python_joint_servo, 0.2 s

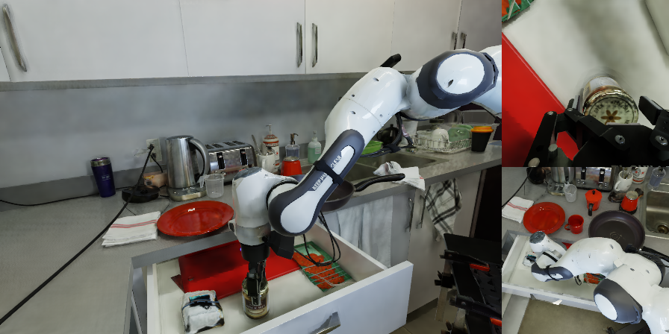R joints 5 53 18 -88 -21 136 13, 645 241 67, -3 0 -100, -33 94 2, 89. Camera 355 708 568, 51 -82 -26, -86 -51 -7
arm.servo_j([0.081, 0.918, 0.318, -1.536, -0.359, 2.366, 0.222])
arm.gripper.move(0.089)

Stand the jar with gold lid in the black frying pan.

arm.servo_j([0.093, 0.942, 0.305, -1.513, -0.377, 2.397, 0.224])
